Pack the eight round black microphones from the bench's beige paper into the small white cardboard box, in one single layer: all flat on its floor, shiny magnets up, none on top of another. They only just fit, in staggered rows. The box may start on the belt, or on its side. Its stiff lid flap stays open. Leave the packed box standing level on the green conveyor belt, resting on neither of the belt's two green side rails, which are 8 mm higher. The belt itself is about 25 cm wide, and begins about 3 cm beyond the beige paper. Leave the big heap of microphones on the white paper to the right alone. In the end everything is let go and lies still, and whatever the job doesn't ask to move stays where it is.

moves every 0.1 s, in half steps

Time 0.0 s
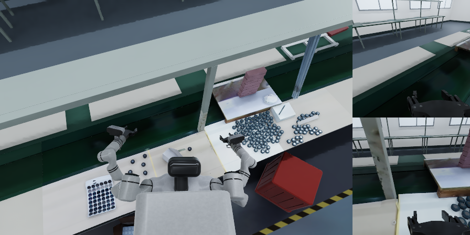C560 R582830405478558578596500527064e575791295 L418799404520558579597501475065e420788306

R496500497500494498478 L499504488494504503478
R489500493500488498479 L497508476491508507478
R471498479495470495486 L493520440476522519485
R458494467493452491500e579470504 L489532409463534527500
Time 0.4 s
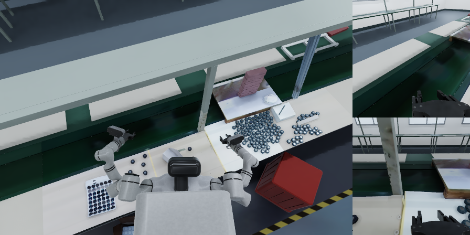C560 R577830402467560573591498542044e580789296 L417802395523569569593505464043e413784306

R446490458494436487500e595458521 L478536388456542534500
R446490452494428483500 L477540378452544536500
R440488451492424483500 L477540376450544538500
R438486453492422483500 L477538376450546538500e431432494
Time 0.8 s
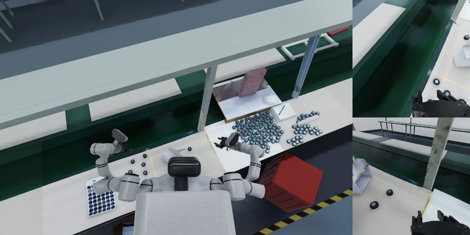C560 R565828391443568546557493582044e596781304 L414811370519592534575509434043e400774307

R440486453492424483500 L478534384454544536500e440434491
R438484453492424485500 L472532387456540534500
R438486451492424485500 L482522418467528524500
R438484453492424483500 L490514449478520517500
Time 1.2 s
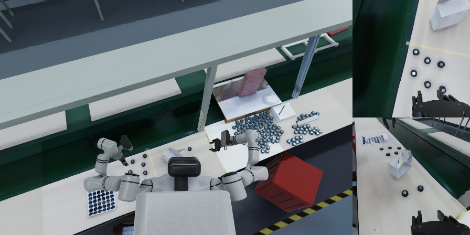C560 R552827380437577507505495600044e599771323 L410817350504600504555501416043e392765307

R445486460494432485500 L495508472489512509500e477464495
R452486468495440489500 L496504482495506507500e472458487
R469494478495462493500 L495500491
R481494490500480496500
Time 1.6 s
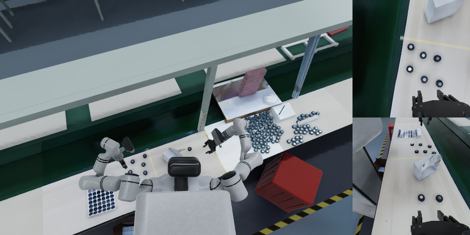C560 R544825375444581483470499595044e594765337 L409817347500600500551500414043e389760306

R491498491500488496500 Le485472494
R491498493500490496500 Le479462493
R494500497
hold
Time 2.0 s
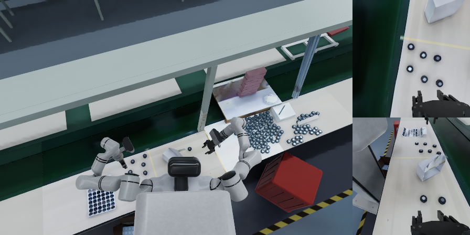C560 R542825374447582480465500594044e593764338 L409817347500600500551500414043e387756305

hold
hold
hold
hold
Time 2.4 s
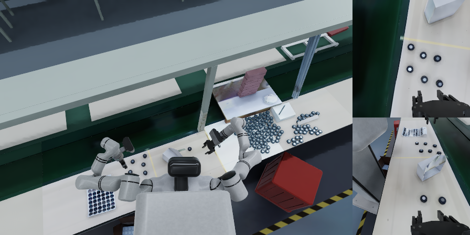C560 R542825373447582480465500594044e593764338 L409817347500600500551501414043e386756305

hold
hold
hold
hold
R483506494499498504490
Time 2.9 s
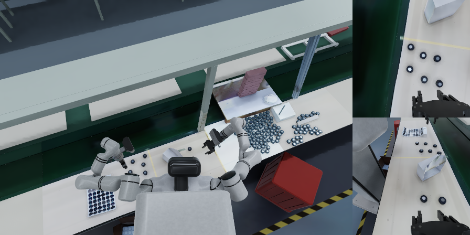C560 R542825373447582480464500593042e592765339 L409817347500600500551500414043e386755305

R467512490497498508490
R427526479492494519494
R396536471491492525500
R377542463490490530500
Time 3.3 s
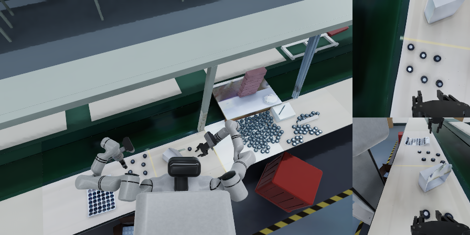C560 R527831369437573473460499592034e585770339 L409818347500600500551500414043e386755305

R373542463490490531500
R393534467489492526500
R412526475492494519500
R446514487495496511500
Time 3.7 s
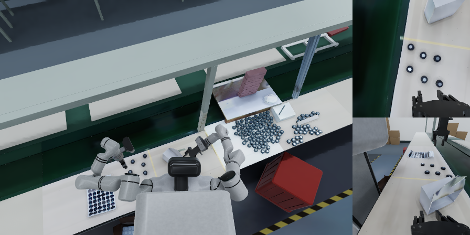C560 R508838363429561465454497589034e574773341 L409818347500600500551500414043e386755305

R469506494497498506500
R488500499
R494500501
hold
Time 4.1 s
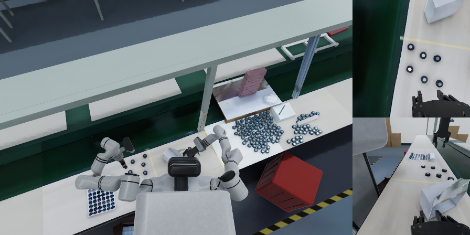C560 R505838362428559464454497589034e571773342 L409818347500600500551500414043e386755305

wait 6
R489508495
R477518491
R470526484500502500500
R468528482
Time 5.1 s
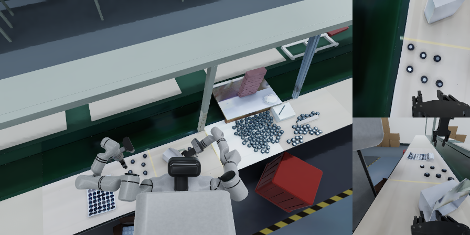C560 R500842361427559465455497589034e569775341 L409818347500600500551500414043e386755305

R472524485498502502500
R478518489
R489508493500500500465
R494504497500498500465
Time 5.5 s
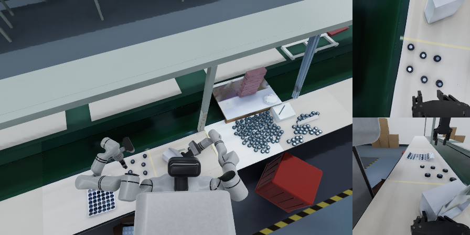C560 R497845359426558465456497590013e567777339 L409818347500600500551500414043e386755305

R500504500500500500477
hold
hold
hold
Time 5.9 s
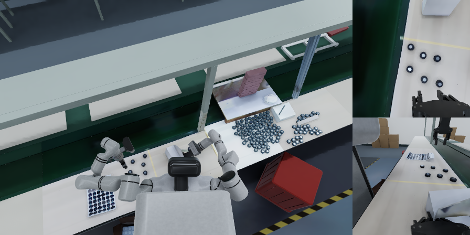C560 R496845359426558466456497590002e567777339 L409818347500600500551500414043e386755305

hold
R500482500502500498498
R498462500501498496498
R492462503510494487498
R487472508517492474499
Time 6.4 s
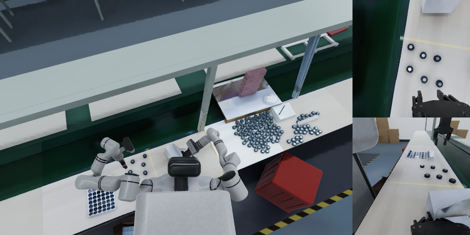C560 R495839359432565467455498589002e568777339 L409818347500600500551500414043e386755305

R481478508525482471498
R479484509528472468499
R475486511530466466499e460448555
R473484511532464466499e449440557
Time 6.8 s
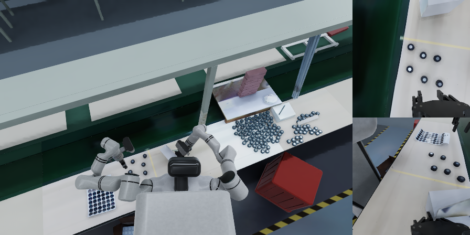C560 R491836361456585471438495578002e562771345 L409818347500600500551500414043e386755305

R476484517533462472499
R478488515532458478499
R479492509530456480499
R481492508530456482499
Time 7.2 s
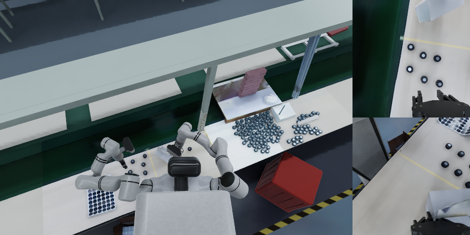C560 R487835364477596482417491555002e550762351 L409818347500600500551500414043e386755305

R481494508530456482499
R481496508530456482499e451456510
R479498507529454488499e467462510
R479496511530452496499
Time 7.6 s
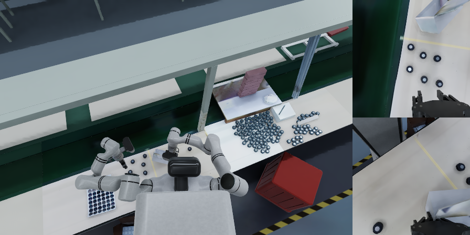C560 R483834365490600497403491524002e542755353 L409818347500600500551500414043e386755305

R483496512528452501499
R483498510528452501499
R485500510528454501499
R485500508526454501499e509484509
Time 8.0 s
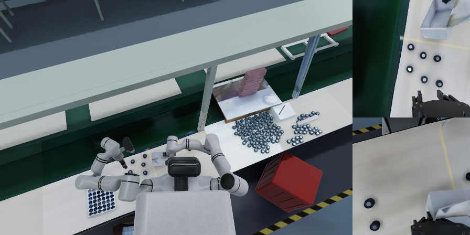C560 R480835367488598514401490488002e542755353 L409818347500600500551500414043e386755305

R485502510527454503499e516482512
R483500512527452505499
R485500510521450509499
R487502510518452514499
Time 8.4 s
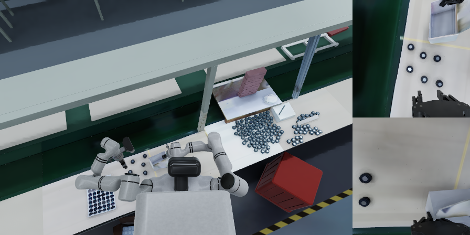C560 R476835368476594524413490451002e548753355 L409818347500600500551500414043e386755305

R489504511516454516499
R489504509516452516499
R489504509516454516498
R491506509516454516498
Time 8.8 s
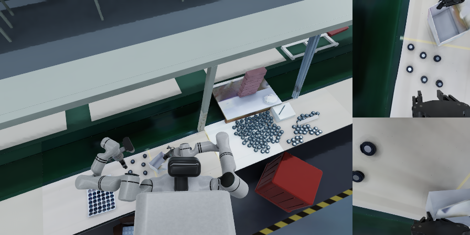C560 R473836369457587523438489423002e560754356 L409818347500600500551500414043e386755305

R491506509516454516498
R491508509516454516498
R491510509510454517498
R491510509506454519498
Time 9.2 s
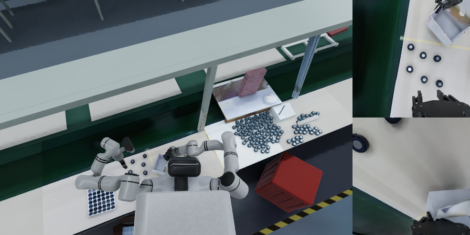C560 R471839369440579511473493404002e568753356 L409818347500600500551500414043e386755305

R490504515502460520499
R486500518500464520499
R485502506496466519499e511590458
R489510491494468517499e497588458
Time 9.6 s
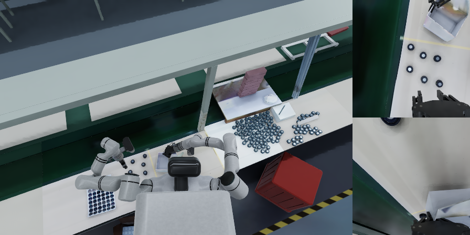C560 R469839373432573499498497400002e569757354 L409818347500600500551500414043e386755305

R490508483492478513499e488558471
R494506483491490507499
R495500493496496502499
hold
